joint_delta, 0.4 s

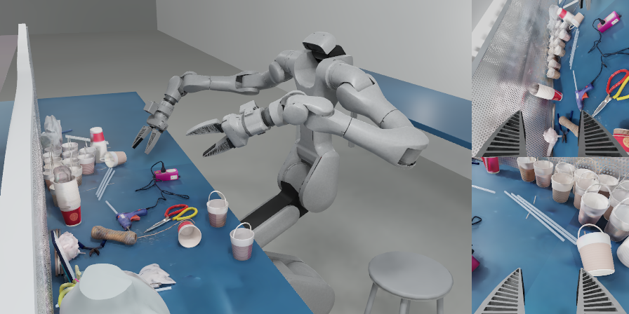R joints -100 -65 27 -79 24 -33 57, 258 -590 88, 63 23 -74, 39 -92 5, 82. L joints 104 65 -27 -141 -8 12 -46, 247 121 326, 64 -64 -42, -57 -2 -82, 84. Base. Camera 758 1505 818, -39 -85 -34, -91 42 0

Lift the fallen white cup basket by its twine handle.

R500500500500500500500499 L500500500500500500500502 B505482500
